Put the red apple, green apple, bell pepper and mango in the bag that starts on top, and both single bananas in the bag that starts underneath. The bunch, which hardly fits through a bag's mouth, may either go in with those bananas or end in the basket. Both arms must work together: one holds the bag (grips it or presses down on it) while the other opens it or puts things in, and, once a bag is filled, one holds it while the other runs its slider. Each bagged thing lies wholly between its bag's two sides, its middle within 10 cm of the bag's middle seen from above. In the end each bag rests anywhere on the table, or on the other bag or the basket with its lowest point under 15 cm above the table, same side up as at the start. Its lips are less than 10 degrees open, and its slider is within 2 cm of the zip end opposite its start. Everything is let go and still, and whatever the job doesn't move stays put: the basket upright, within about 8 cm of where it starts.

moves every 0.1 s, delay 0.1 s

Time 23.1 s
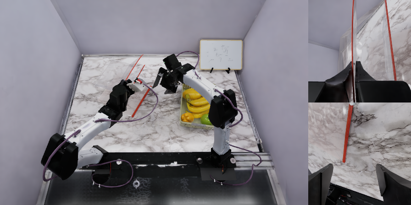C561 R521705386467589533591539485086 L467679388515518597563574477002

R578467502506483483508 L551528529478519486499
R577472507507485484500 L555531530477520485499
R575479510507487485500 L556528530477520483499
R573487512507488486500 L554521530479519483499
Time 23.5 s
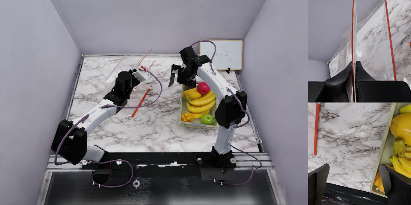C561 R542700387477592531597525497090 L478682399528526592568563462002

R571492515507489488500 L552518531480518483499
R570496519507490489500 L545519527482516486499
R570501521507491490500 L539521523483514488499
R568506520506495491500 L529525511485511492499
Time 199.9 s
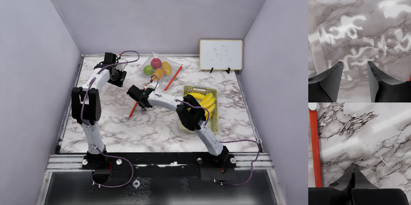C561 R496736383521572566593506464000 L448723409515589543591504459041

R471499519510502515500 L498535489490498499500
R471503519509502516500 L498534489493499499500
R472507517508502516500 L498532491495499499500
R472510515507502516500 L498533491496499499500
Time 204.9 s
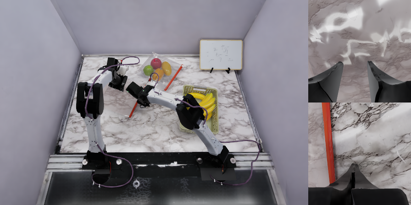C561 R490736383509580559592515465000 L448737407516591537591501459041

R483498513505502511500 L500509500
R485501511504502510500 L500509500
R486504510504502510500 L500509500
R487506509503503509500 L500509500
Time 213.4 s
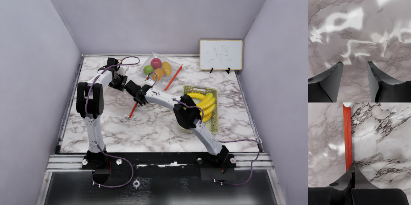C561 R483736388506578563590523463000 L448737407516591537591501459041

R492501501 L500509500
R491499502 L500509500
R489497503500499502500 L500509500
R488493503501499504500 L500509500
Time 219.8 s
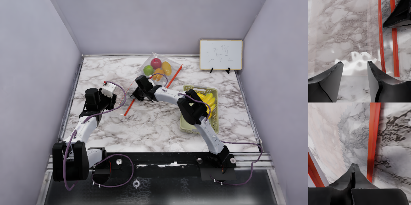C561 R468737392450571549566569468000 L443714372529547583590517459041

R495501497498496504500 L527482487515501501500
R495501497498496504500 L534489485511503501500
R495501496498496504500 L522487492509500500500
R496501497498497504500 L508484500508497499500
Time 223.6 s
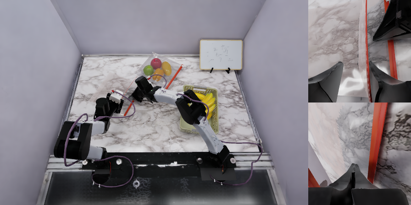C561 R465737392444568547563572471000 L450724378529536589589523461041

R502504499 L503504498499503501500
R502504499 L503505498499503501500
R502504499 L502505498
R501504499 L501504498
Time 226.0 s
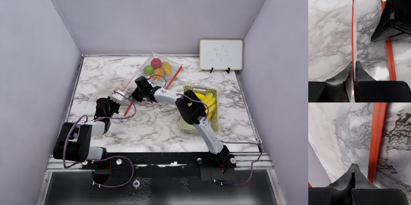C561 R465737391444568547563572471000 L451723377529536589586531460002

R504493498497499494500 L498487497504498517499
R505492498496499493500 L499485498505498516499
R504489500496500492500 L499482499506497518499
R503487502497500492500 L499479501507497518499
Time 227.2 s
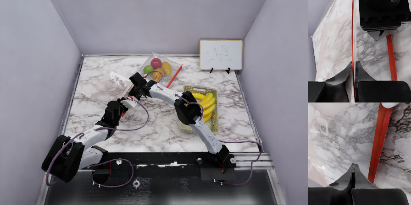C561 R464736391454579541572560465000 L456714373516534593563568464002

R497478507504499504500 L502469509511498509499
R497478507504499504500 L504469509511499508499
R497479507503499504500 L506468509511500507499
R497479506503499504500 L506466509511501505499
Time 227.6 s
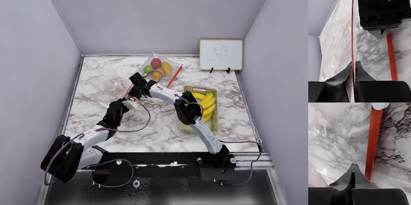C561 R464735391455579541572560465000 L456713372513533593559573466002

R496480504503499504500 L506465510510501503499
R495481504503499504500 L506467510509501501499
R496483504503499504500 L507469510509501500499
R496484504502499504500 L507470510509501499499
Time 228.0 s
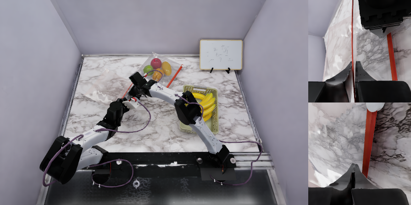C561 R464734391454579541573560466000 L455712372512533594556575466002

R496485503502500504500 L508472510509501499499
R496486503502500504500 L508472510508501499499
R496487503502500504500 L508473510508501499499
R496489502501500503500 L507476509507501498499
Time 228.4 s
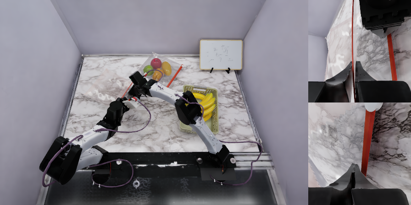C561 R464732392453578543572561467000 L456709374512530595555577468002

R496495500 L504484506505501498499
R497501498 L501492502503500498499
R498503498 L500496501
R498503498
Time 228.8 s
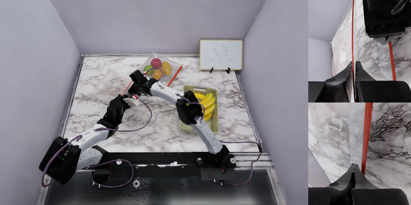C561 R464730392452576544571562468000 L457704375514526596556577471002

R498503498
R499503499 L499502500
R499503499 L500503500
R499503499 L500503500
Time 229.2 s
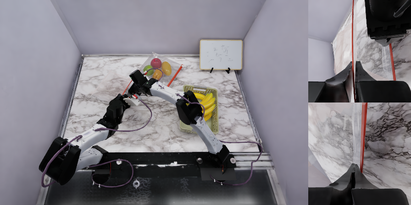C561 R463730392452576543571563468000 L457704375514525596557577472002

R499503499 L501503499
R500503500 L500503499
R500503500 L500503499
R500503500 L499503499
R500503500 L499503499
R501504500 L500504499
R501504500 L500504499
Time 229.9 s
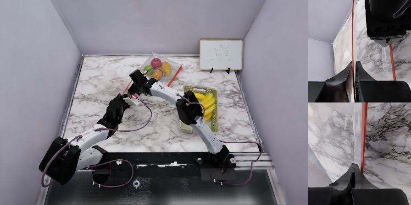C561 R463729392452576544571563468000 L458703375514524596557577472002

R501505499 L500504499
R501505499 L499504499
R501505499 L499504499
R500487500503500506500 L499504499
R499469500506499512500 L500503499
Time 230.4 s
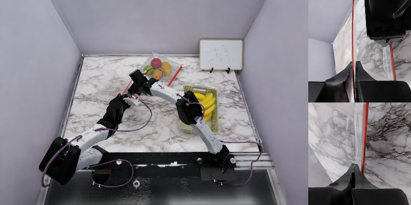C561 R463730392452576544570563468000 L458703375514524596557577472002

R516457491505499513500 L500504499
R532441484505499513500
R548430480505498508500 L498500500
R557425482506497505500 L498500500
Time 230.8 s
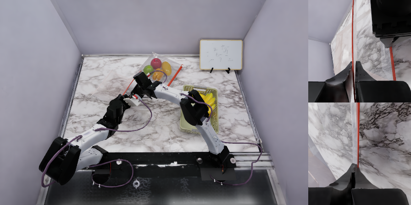C561 R471724385447573542567567467000 L458704375515526595557577470002

R563440487511484495540 L497492498497499502499
R570461485513471485540 L496485495493499502499
R576482488514463477540 L497471495493499502499
R580496488513460473511 L498460496495499502499
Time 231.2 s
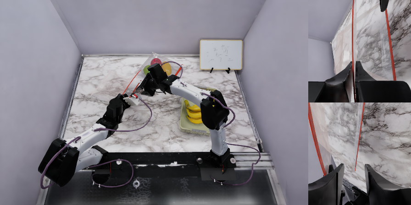C561 R489707385444572542574566486041 L458699375514526595557577470002

R579496488513459472507 L499466493493499499499
R576486490515458474500 L498476490490499497499
R573477492517457477500 L501492484485499490499
R572475494518456478500 L504501480482499483499
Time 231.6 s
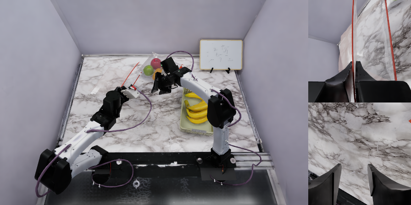C561 R511709385453583530588543518048 L458685375513526596561574471002

R573479496518457477500 L506507476480500480499
R573485498517458476500 L507510475479501479499
R574491499517459475500 L509509474479501478499
R575494501518460474500 L508507474479501478499
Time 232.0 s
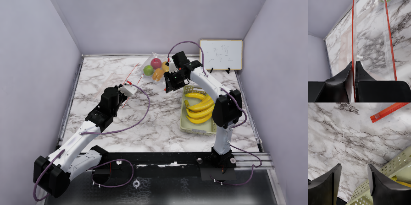C561 R533707386462589526580517558048 L459684369519538591575554462002

R577497501518460474500 L508505475480501478499
R578502499516460472500 L508504475480502478499
R577506499515461472500 L506502478483502481499
R575508502516461472500 L505500480486501483499
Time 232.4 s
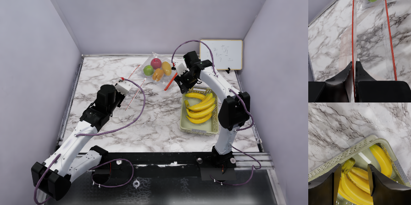C561 R554709386474593527556492582048 L460683365525545586584533458002

R573511497513466475500 L504503483489501487499
R571510496513471478500 L503506486491501491499
R549503499511480485500 L502510489493502494499
R528497502509487490500 L502512491494502497499
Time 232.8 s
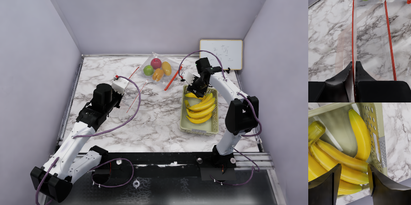C561 R572714383484595527535480592048 L460683363528547584587524457002

R509493506507491495500 L502511492495502498499
R503494504505494497500 L502511492495502499499
R502495501504496498500 L502512492495502499499
R502495499503498498500 L502512492495502499499
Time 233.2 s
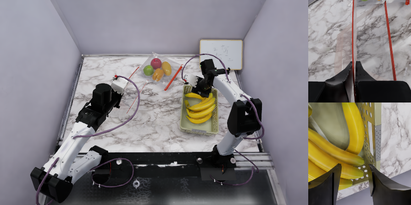C561 R574713385486594530528475593048 L460683363529547584587523457002

R502496499503499498500 L502512492495502499499
R502497498 L502512492495502499499
L501511493495502500499
L500509494496502500499
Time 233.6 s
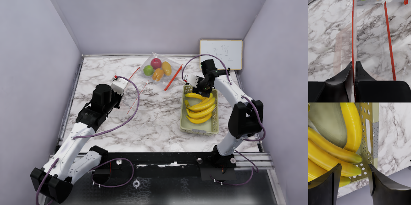C561 R575712384487594532527472592048 L461683362530547583587522456002

R499502499 L500508496496501501499
R499501500 L499507497497500501499
R498501499 L499505498
L498504499
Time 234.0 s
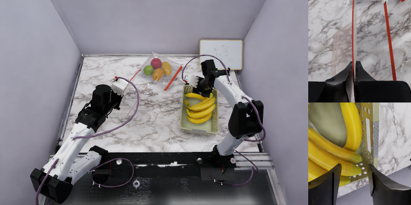C561 R575712384487594532527472592048 L461684361531549581586521454002

L498504500
L498503500
L499502501
hold
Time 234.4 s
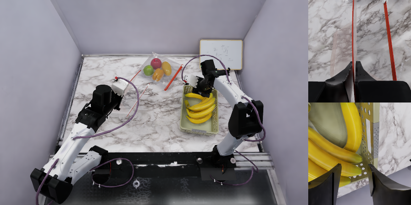C561 R575712384487594532526472592048 L461685361531550581586520454002

hold
hold
L499499501
L499498501
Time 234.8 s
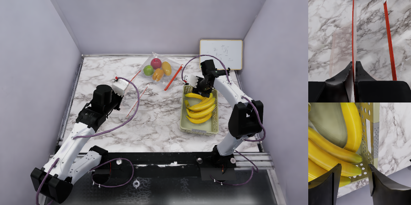C561 R575712384487594532526472592048 L461686361531551581587520454002

L499498501
L500498501
L501498501
L501497501
L501498501
L501497501
L501498501
R496514506501500501500 L501498501
R492527512503500501500 L501498501
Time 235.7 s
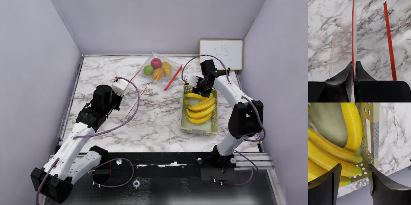C561 R575712384487594532527472592048 L460686361530551581587521455002

R492528512503500501500 L501498501
R493532513 L501498501
R496531515501501500500 L501498501
R498531515 L501498501
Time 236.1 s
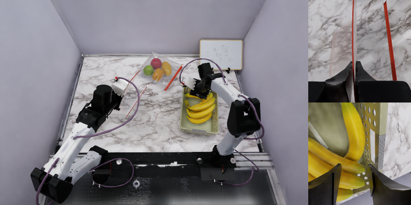C561 R573720386486593533527471592048 L460686361530551581587521455002

R498532513 L501498501
R499529510 L501498501
R499524509 L501498501
R499520509 L501498501
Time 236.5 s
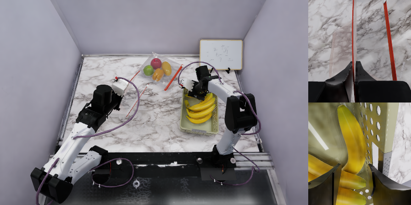C561 R572728388487593533527471592048 L461686361530551581587521455002

R499519508 L501498501
R499517507
R499516507500500500500
R499516506
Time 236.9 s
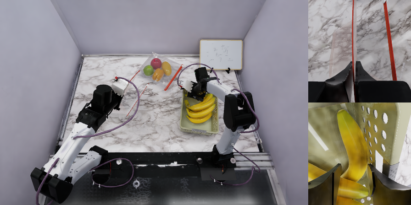C561 R572731389487594533527472592048 L461686361530550581587521455002

R500516505499500500500
R500515504
R500514503
R500512503
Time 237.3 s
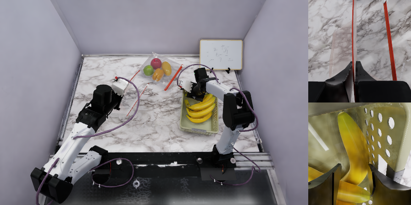C561 R572733390487594533528472592048 L461686361530550581587521455002

R500512502
R500512502
R500512502
R500511501
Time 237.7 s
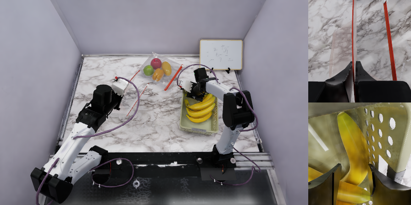C561 R572733390487593533528471592048 L461686361530550581587521455002

R500511500
R500510498
R500510497
R500510497
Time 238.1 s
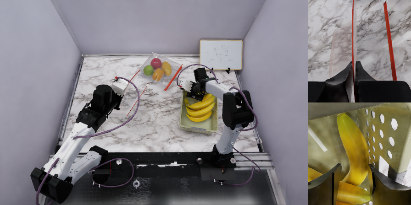C561 R572733391487593534528470591048 L461686361530550581587521455002

R500510496497499500500
R500510496497499500500
R500510496497499500500
R500509496497499500500
R500510496497499500500
R500510496497499500500
R499508493497499500500
R498506490496500500500
R496504488497499500500
R494502486497499500500
R494503486497499500500
R494502486496499501500
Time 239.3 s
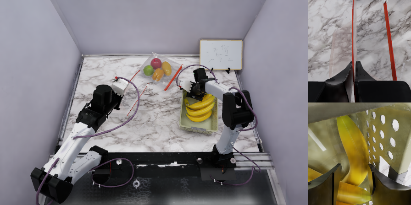C561 R572733391489593536527468591047 L461686361530550581587521455002

R495503489496499502500
R496504492495499502500
R497504494495499502500
R497504495495499502500
R497507495496499502500
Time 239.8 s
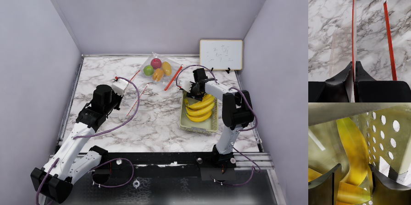C561 R572733391489593536527468591047 L461686361530550581587521455002

R497510495496499502500
R497510495496499503500
R497509495496499503500
R497509495496499503500
R497509495496499502500
R497509495496499502500
R497509495496499503500
R497509495496499503500
R497509495496499502500
R497509495496499503500
R497509495496499503500
R497509495496499502500
R497509495496499502500
R497509495496499503500
R498502491494499502500
R500494486493499502500
R501486485493499502500
R501478484493499502500
R501470487496499502500
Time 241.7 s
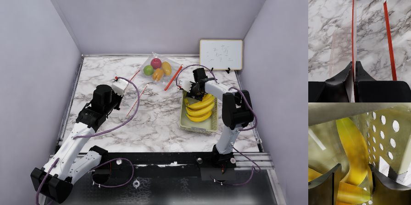C561 R572733391489594534527470592048 L461686361530550581587521455002

R501462491499499503500
R501464494
R501467497
R500472500502499502500
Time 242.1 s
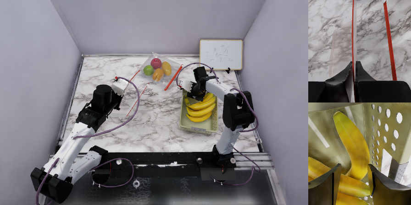C561 R572729388488595530526474593048 L461686361530550581587521455002

R501477499
R501477500
R500478501503500502500
R500479502503500502500
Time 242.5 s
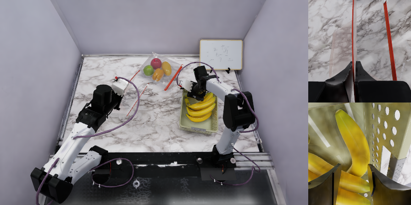C561 R571728387488595529526475593048 L461686361530550581587521455002

R501484502503500502500
R502493501
R502501499
R502505498
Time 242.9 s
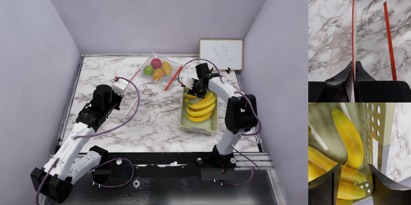C561 R572723388486594533527472592048 L461686361530550581587521455002

R500504499
R500504499
R500504500
R500504500
R500504500
R500504499
R500504499
R500504499
R493505499498489506500
R487507499497478512500
R487508498496472516500
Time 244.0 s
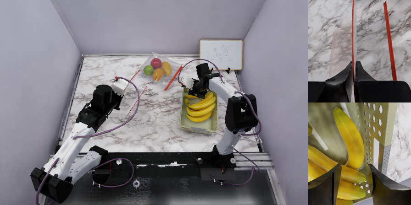C561 R571723388481593531522473594048 L461686361530550581587521455002

R489509496495471517500
R492509497494474515500
R493506500495478515500
R491507504496483512500
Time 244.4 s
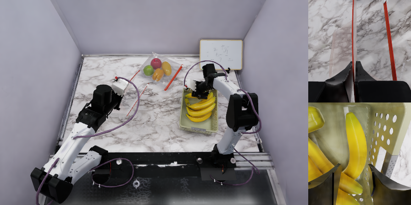C561 R571726388463590520504480598048 L461686361530550581587521455002

R488509505498488510500
R484513504498492507500
R483515505499495505500
R484515507500497503500
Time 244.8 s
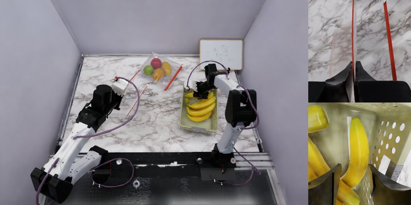C561 R569729389455588515497482598048 L461686361530550581587521455002

R485516508
R484517506
R483520503499498502500
R486517501
